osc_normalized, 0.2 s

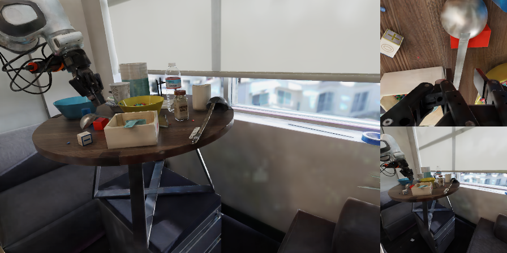R 429 19 96, 16 -31 -94, 87 49 -2, 34. Camera 66 -596 240, 76 54 -36, 56 -83 -5

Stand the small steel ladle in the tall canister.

[0.022, -0.045, -0.133, 0.000, 0.000, 0.000, 0.24]
